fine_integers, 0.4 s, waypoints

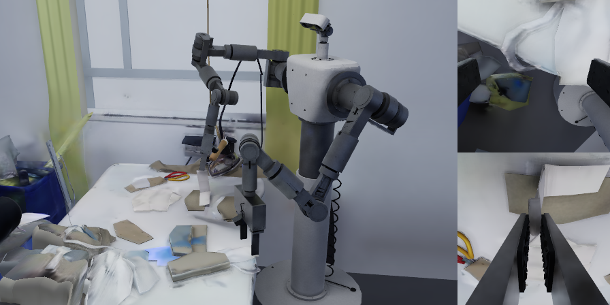R 464 -153 133, 20 -3 -98, 34 94 4, 8. L 479 422 87, -1 1 -100, -3 -100 -1, 94. Camera 978 1620 872, -32 -88 -34, -94 34 0
46440,-15278,13295,5101,28919,48,811,47885,42224,8738,-31337,397,120,9359

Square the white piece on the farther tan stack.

50787,-6603,21229,5635,29641,851,0,47728,42221,8587,-31335,393,148,9359
